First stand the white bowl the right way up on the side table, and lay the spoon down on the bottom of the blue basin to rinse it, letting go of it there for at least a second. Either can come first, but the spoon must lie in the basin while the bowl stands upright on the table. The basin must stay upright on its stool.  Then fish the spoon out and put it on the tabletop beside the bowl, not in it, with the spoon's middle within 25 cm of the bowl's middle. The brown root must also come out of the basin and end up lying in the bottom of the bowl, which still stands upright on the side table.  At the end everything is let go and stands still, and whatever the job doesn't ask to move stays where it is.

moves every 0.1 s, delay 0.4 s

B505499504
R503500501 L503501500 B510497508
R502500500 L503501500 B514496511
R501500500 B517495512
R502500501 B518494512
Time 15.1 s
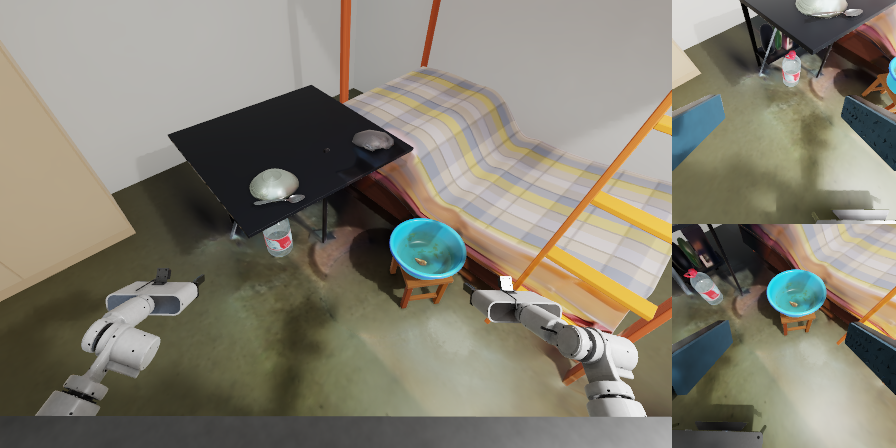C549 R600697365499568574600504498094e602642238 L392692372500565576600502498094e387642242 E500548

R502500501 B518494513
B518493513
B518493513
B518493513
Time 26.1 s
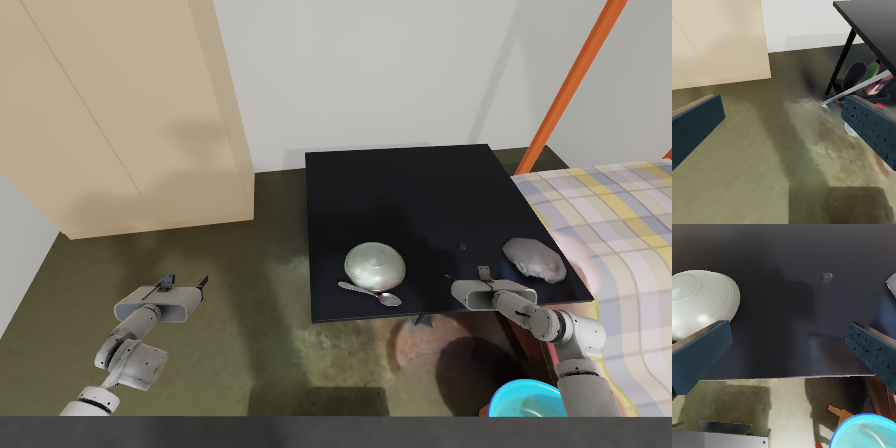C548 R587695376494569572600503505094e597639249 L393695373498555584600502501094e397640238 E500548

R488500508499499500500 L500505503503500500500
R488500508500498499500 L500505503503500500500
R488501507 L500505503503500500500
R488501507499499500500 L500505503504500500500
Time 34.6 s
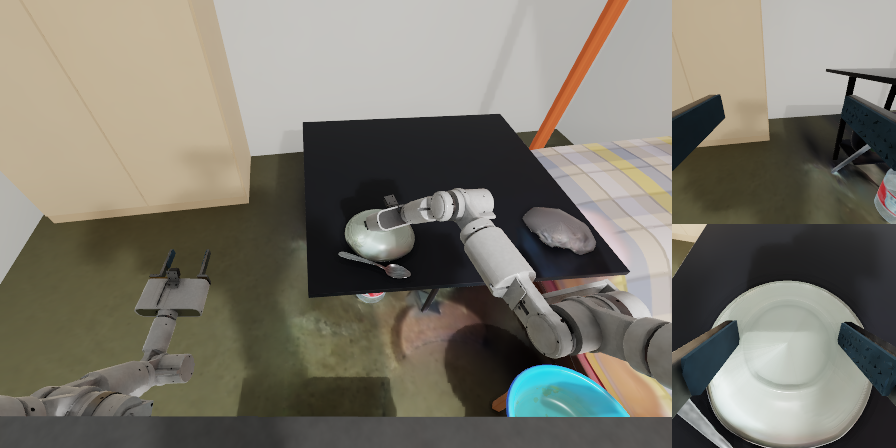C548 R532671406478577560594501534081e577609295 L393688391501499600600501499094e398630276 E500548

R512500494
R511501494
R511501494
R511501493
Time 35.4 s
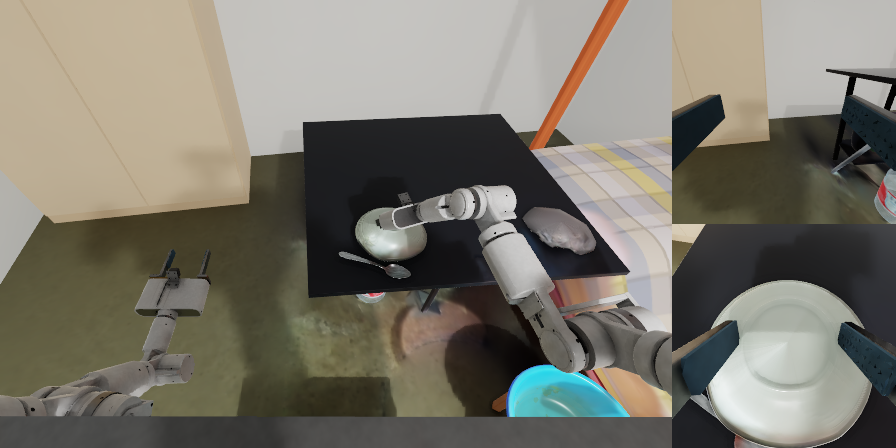C548 R541668403478577560594501533081e583615291 L393688391501499600600501499094e398630276 E500548

R511502493
R510501494
R511501494
R511501493
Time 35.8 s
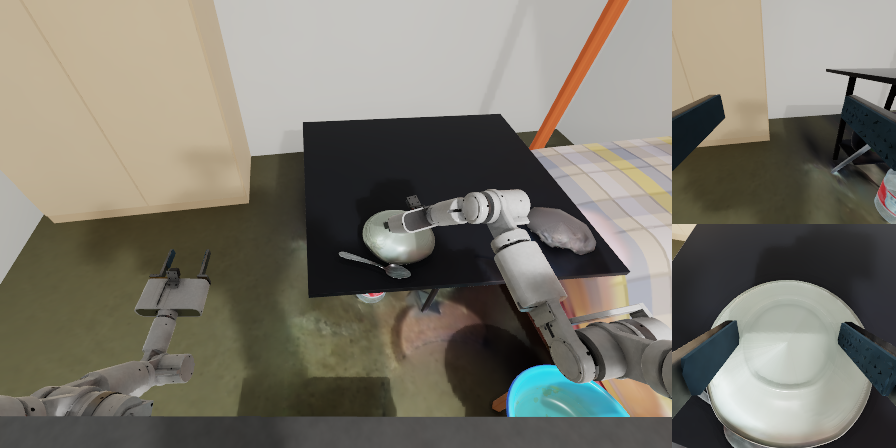C548 R546668400478577560594501533081e588618289 L393688391501499600600501499094e398630276 E500548

R510501493
R510501493
R510501493
R510501493
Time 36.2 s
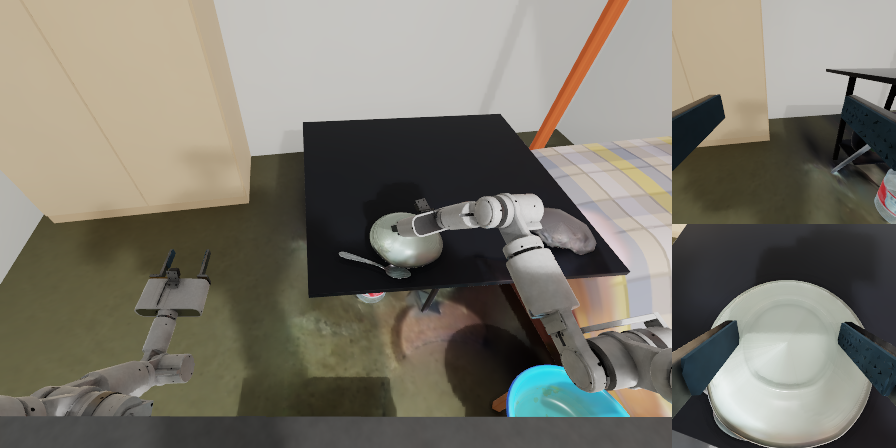C548 R551668397478577560594501533081e592620286 L393688391501499600600501499094e398630276 E500548

R510501493
R510501493
R510502493
R510502494
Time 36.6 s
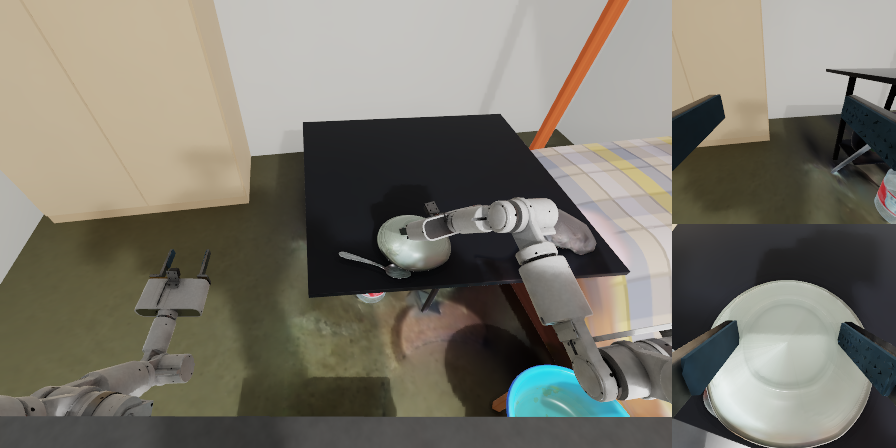C548 R556668394478577560594501533081e596622284 L393688391501499600600501499094e398630276 E500548

R510501493
R509501493
R510502493
R510501493
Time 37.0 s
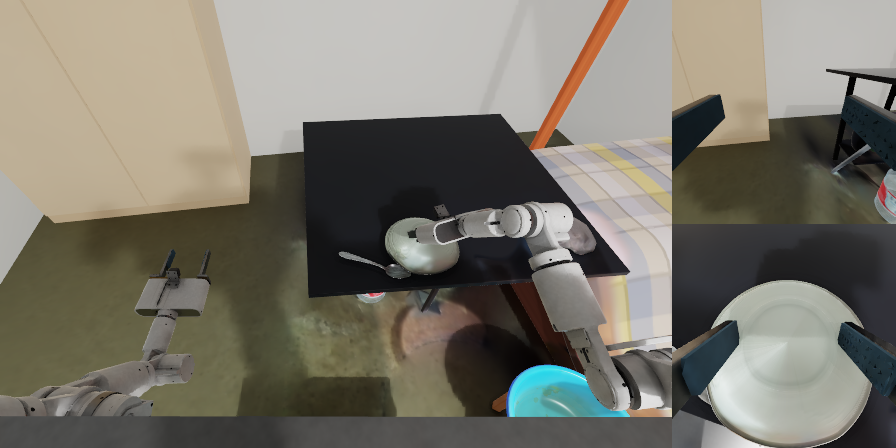C548 R562668392478577560594501533081e601624281 L393688391501499600600501499094e398630276 E500548

R510501493
R509501493
R509501493
R509501493
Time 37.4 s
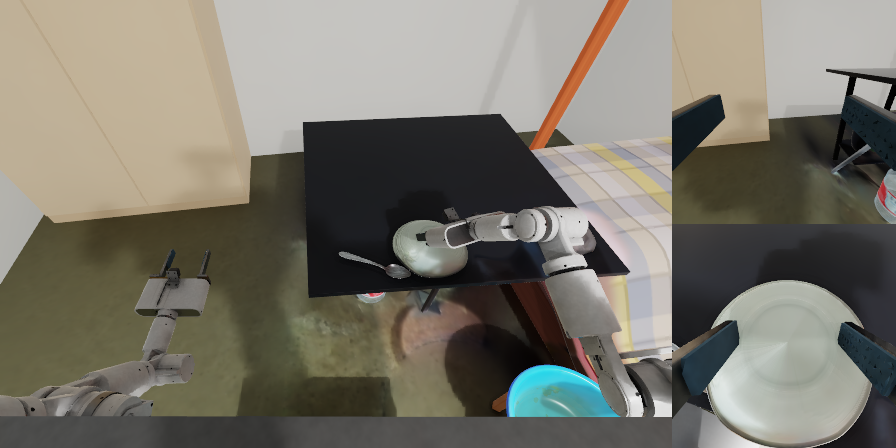C548 R567668389478577560594501533081e605625279 L393688391501499600600501499094e398630276 E500548

R510501493
R510501493
R509502493
R509502492
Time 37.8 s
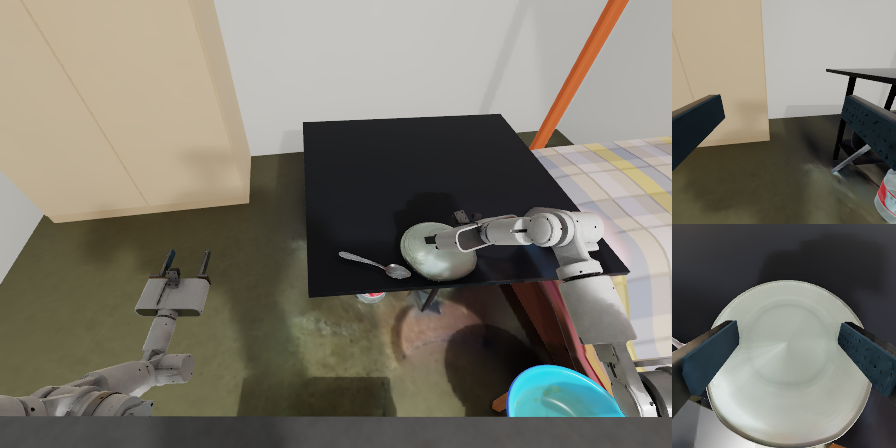C548 R572668387478577560594501533081e609626276 L393688391501499600600501499094e398630276 E500548

R509501492
R510501493
R509503493
R509505493
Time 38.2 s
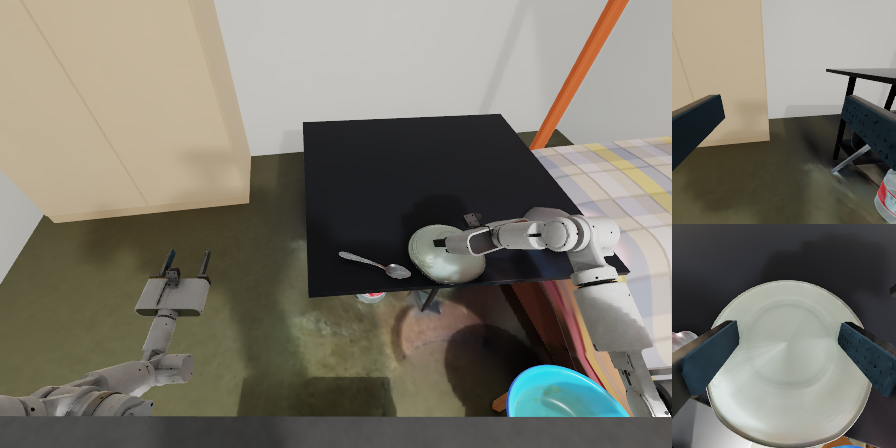C548 R577668384478577560594501533081e614627274 L393688391501499600600501499094e398630276 E500548

R508505493
R506507494
R503509496
R500510497
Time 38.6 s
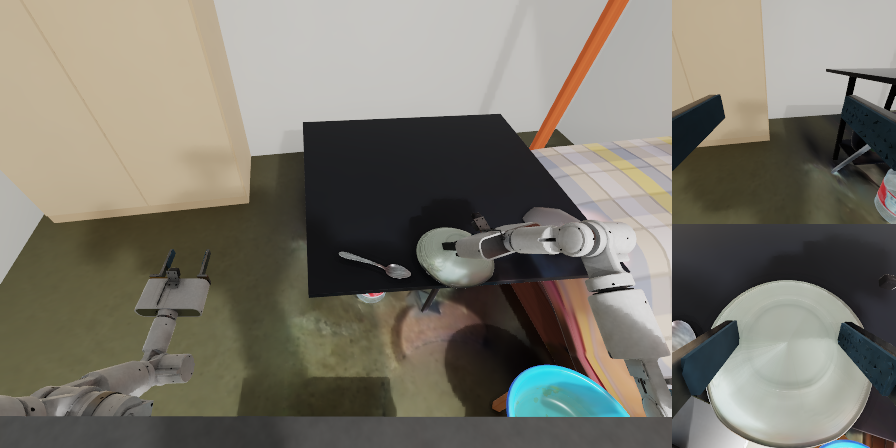C548 R583669381478577560594501533081e618628271 L393688391501499600600501499094e398630276 E500548

R499510498
R498510498
R497510498
R496511499
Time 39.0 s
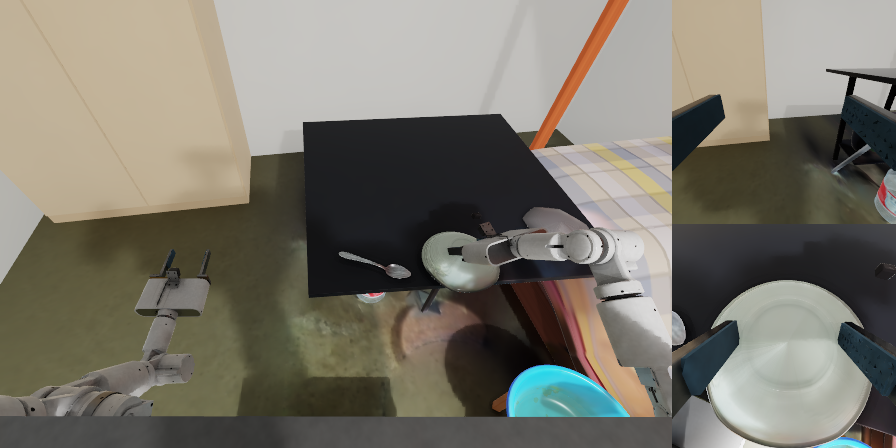C548 R586672380479577560594500533081e620628268 L394688391501499600600501499094e398630276 E500548

R496511499
R497506498500499500514
R497502498500499500514
R497502499500499501510
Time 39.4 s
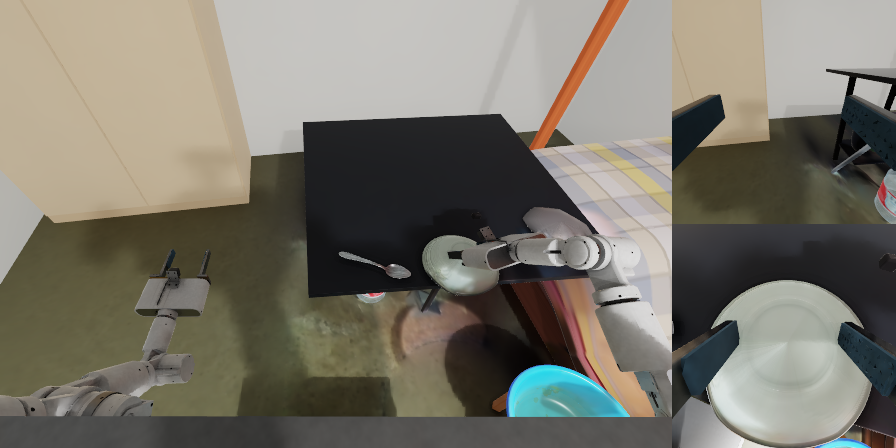C548 R587676380479577560594500533081e620629267 L394688391501499600600501499094e398630276 E500548

R497502499
R497501499
R498501499
R499496499
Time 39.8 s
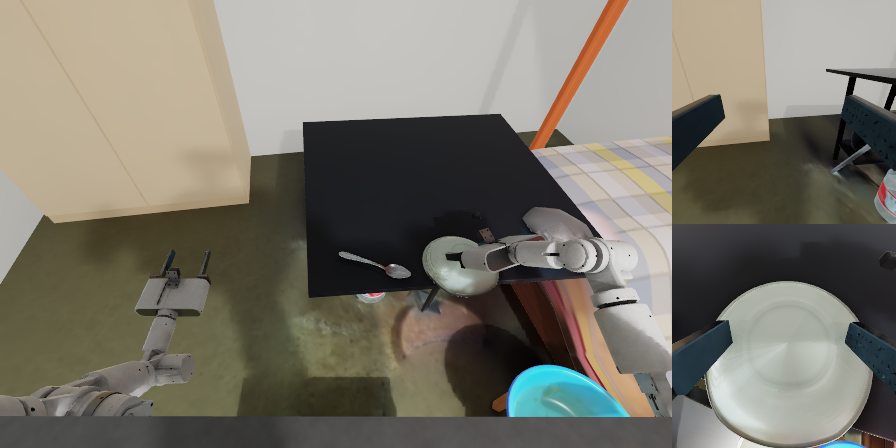C548 R586676380478576561594500534094e620629267 L394688391501499600600501499094e398630276 E500548

R500490498
R500488498
R500489498
R501488499
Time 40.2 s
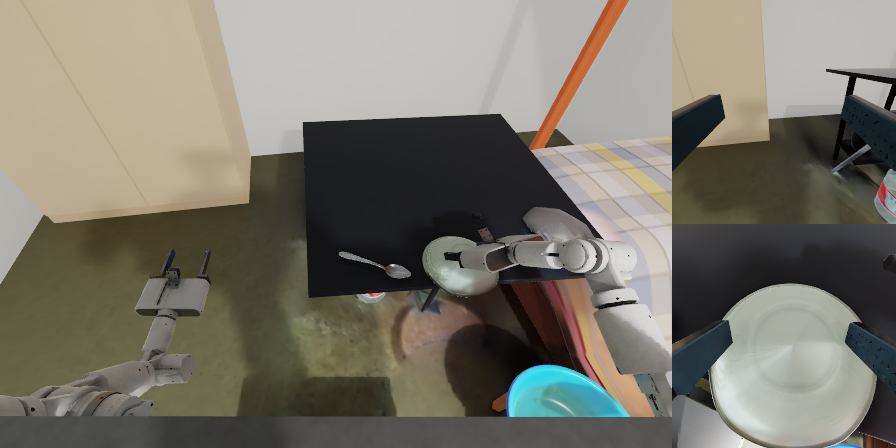C548 R586676380478577560594501534094e620629267 L394688391501499600600501499094e398630276 E500548

R501488499
R500488498
R500488498
R500494499
